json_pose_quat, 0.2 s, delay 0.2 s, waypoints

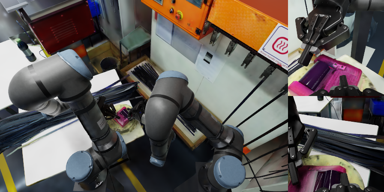R 387 153 107, 56 66 -50, 76 -64 0, 0. L 333 217 99, -22 -84 -50, -97 26 0, 1. Camera -141 32 1084, 54 2 -84, 4 -100 -1
{"right": {"position": [0.387, 0.153, 0.107], "rotation": [0.212, -0.785, -0.365, -0.453], "gripper": 0.000}, "left": {"position": [0.333, 0.217, 0.099], "rotation": [0.395, 0.527, -0.688, 0.305], "gripper": 0.001}}

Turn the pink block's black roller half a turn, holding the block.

{"right": {"position": [0.390, 0.141, 0.123], "rotation": [0.212, -0.785, -0.366, -0.452]}, "left": {"position": [0.333, 0.219, 0.108], "rotation": [0.396, 0.527, -0.688, 0.305], "gripper": 0.000}}
